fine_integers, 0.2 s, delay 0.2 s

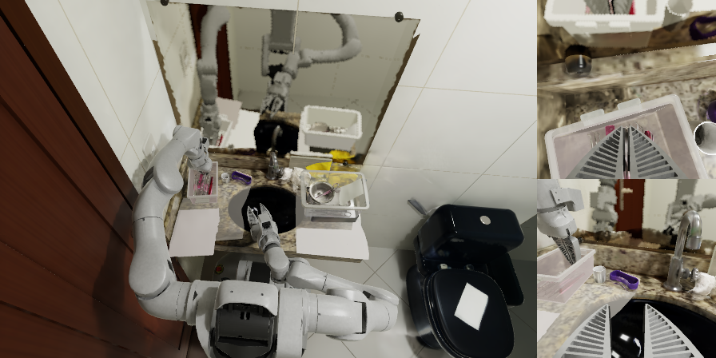R 486 38 101, 86 34 -37, 37 -93 0, 41. L 687 298 41, 27 2 -96, -11 -99 -5, 4. Camera -169 -42 1303, 56 3 -83, 8 -100 2
48615,3814,10097,-24005,-4609,-16240,4112,68738,29832,4065,-30683,1803,-4189,423

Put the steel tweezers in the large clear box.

48642,3797,10116,-23997,-4619,-16239,4046,67039,25398,10310,-29652,5066,-3676,0
